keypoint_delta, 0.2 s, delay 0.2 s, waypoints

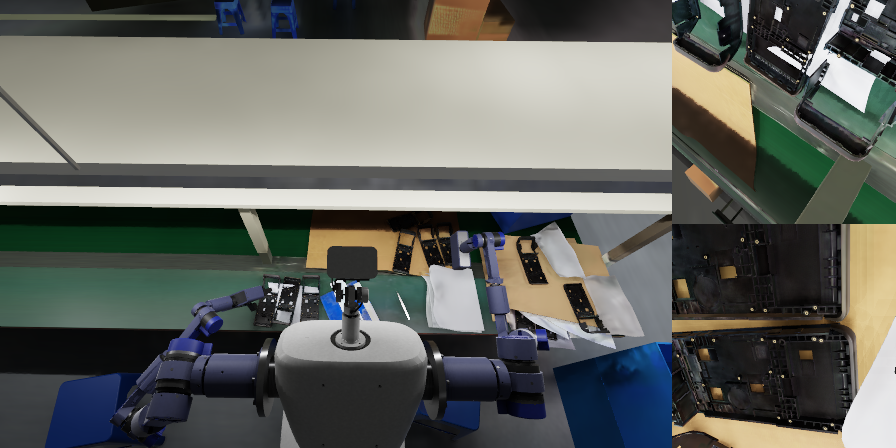R 519 1317 640, 1 97 26, -2 26 -97, 80. L -293 1254 443, 51 73 46, -79 61 -7, 80. Camera 1398, 0 85 52, 100 0 0

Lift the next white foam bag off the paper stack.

R500518510499499504500501495 L500500500503497500496503500
